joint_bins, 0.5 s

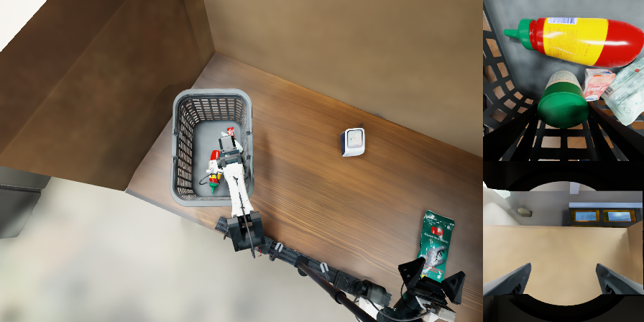R joints 2 5 24 16 -2 -1, 169 -236 448, 81 7 58, 6 -100 4, 103. L joints 37 94 68 -64 0 -77, 228 419 111, 0 0 -100, 92 40 0, 67. Camera 92 328 1199, 17 7 -98, 41 -91 0

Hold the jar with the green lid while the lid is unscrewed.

128 128 128 128 128 128 255 129 121 148 106 128 129 64
